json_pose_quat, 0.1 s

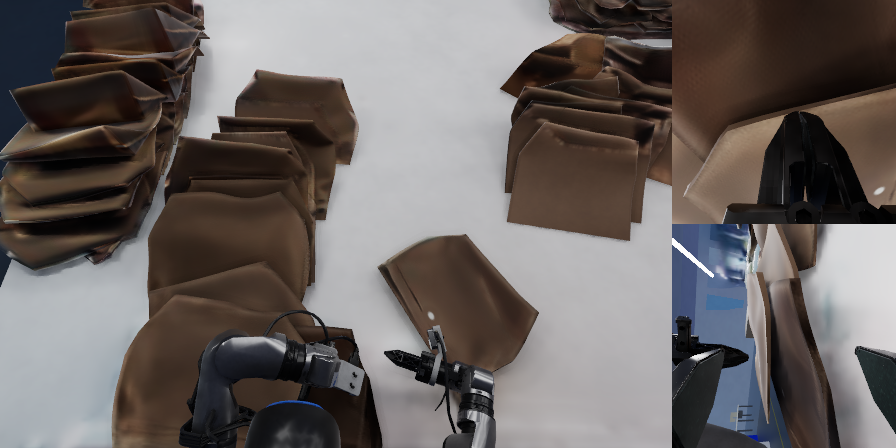R 244 -165 96, 33 94 -13, 14 -18 -97, 81. L 191 -2 123, 0 10 -100, -97 26 3, 0. Camera 48 -31 1028, 49 -1 -87, 2 -100 2
{"right": {"position": [0.244, -0.165, 0.096], "rotation": [0.637, -0.750, 0.052, -0.173], "gripper": 0.081}, "left": {"position": [0.191, -0.002, 0.123], "rotation": [0.028, -0.607, 0.793, 0.040], "gripper": 0.000}}

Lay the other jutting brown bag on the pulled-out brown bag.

{"right": {"position": [0.248, -0.160, 0.093], "rotation": [0.635, -0.754, 0.034, -0.166], "gripper": 0.082}, "left": {"rotation": [0.027, -0.607, 0.793, 0.041]}}
